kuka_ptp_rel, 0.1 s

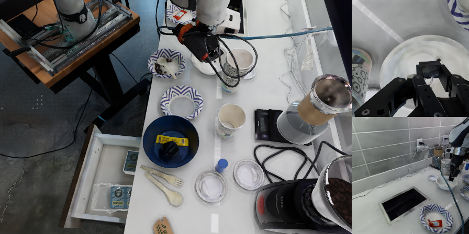R joints 16 24 -5 -104 12 127 -74, 618 160 79, -5 15 -99, -98 19 7, 29. Camera 924 -353 723, -31 34 -89, 75 66 0

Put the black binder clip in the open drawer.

PTP_REL {A1 -1.30, A2 -1.49, A3 -1.10, A4 -1.35, A5 0.01, A6 -0.02, A7 -0.11}
GRIP(19.7)
